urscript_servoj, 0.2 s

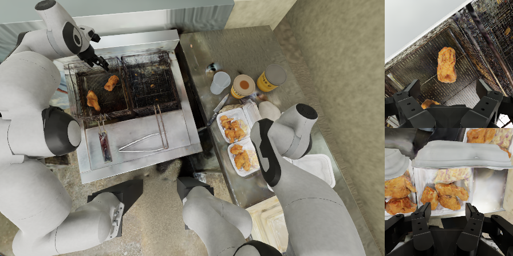R joints -17 -20 -23 -147 -22 119 2, 260 -528 222, -24 -7 -97, -93 -27 25, 55. L joints 4 42 2 -79 -11 115 -11, 710 277 137, -7 -16 -98, -39 -91 18, 85. Camera 186 -65 965, 22 -16 -96, -5 -99 15
servoj([-0.2981, -0.3423, -0.4040, -2.5684, -0.3878, 2.0760, 0.0430]) # right
rq_move(91) # right
servoj([0.0631, 0.7274, 0.0411, -1.3713, -0.1986, 2.0047, -0.1975]) # left
rq_move(0) # left

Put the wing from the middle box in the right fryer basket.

servoj([-0.2956, -0.3953, -0.3841, -2.6165, -0.3825, 2.0588, 0.0811]) # right
rq_move(0) # right
